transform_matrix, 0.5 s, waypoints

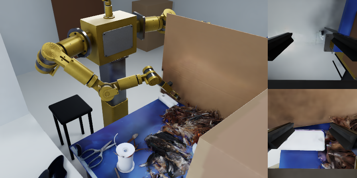R 326 247 73, 10 65 -75, 99 -14 0, 86. L 349 489 143, 0 2 -100, 1 -100 -2, 91. Camera 1036 -784 966, -61 55 -56, 67 74 0
right matrix: 0.105 0.990 0.095 0.326 0.742 -0.142 0.655 0.247 0.662 0.002 -0.750 0.073; gripper: 0.086
left matrix: 1.000 0.006 -0.002 0.349 0.006 -1.000 0.022 0.489 -0.002 -0.022 -1.000 0.143; gripper: 0.091

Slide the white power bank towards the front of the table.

right matrix: 0.105 0.990 0.096 0.316 0.739 -0.142 0.658 0.257 0.665 0.002 -0.747 0.061; gripper: 0.062
